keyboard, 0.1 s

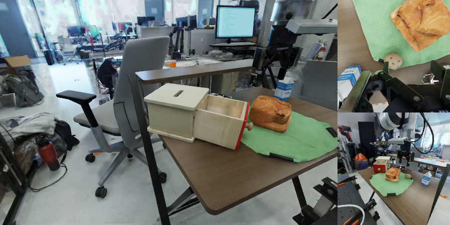R 335 160 540, -1 100 3, -98 -1 -21, 79. Camera 281, -1 46 89, 100 2 0

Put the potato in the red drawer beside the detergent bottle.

> d3 f6 w3 e1 x1
